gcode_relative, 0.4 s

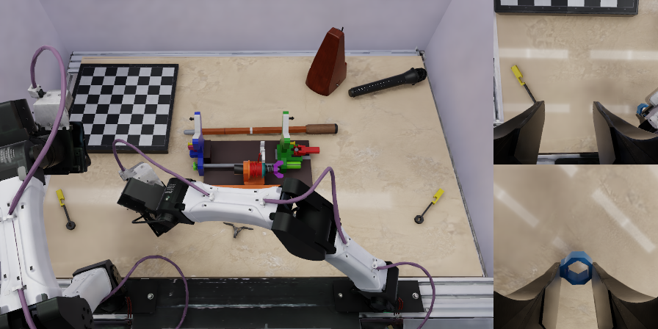R 175 193 49, 38 34 -86, 65 -76 -1, 30. L 243 360 231, 64 2 -77, 1 -100 -1, 48. Camera -165 -13 957, 48 1 -88, 0 -100 -1

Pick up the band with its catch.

T1 G91 G1 X13.5 Y-20.7 Z45.8 A10.1 B-1.1 C2.1 S18.8
T2 G91 G1 X-1.0 Y-32.0 Z6.0 A1.8 B-9.8 C-9.1 S58.5
